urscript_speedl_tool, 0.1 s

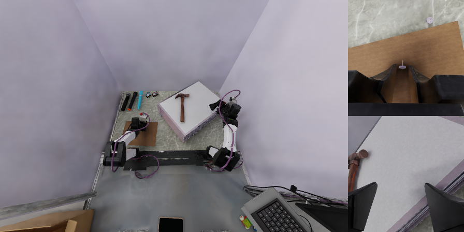R 357 725 520, -18 33 93, 85 52 -2, 87. L -256 954 441, 21 70 68, 96 0 -29, 23. Camera 977, 2 86 51, 100 -3 0

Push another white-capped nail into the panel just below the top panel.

speedl(in_tool([0.000, 0.000, 0.000, 0.00, 0.00, 0.00]), a=5) # right
rq_move(0) # right
speedl(in_tool([0.000, 0.000, 0.000, 0.00, 0.00, 0.00]), a=5) # left
rq_move(206) # left
